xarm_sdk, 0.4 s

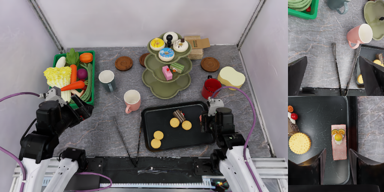R 198 -281 55, 73 11 -68, 14 -99 -1, 41. L 176 267 230, 83 -8 -55, 22 -87 45, 92. Camera -167 -26 940, 50 5 -86, 2 -100 -5
right.set_servo_cartesian([198.2, -280.6, 54.5, -179.5, -47.5, 7.6])
right.set_gripper_position(377)
left.set_servo_cartesian([175.6, 267.2, 230.4, 140.9, -44.7, 43.9])
left.set_gripper_position(844)

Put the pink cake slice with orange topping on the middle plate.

right.set_servo_cartesian([202.4, -278.8, 39.4, -179.5, -47.8, 9.1])
right.set_gripper_position(366)
left.set_servo_cartesian([175.6, 267.4, 230.4, 140.9, -44.8, 43.9])
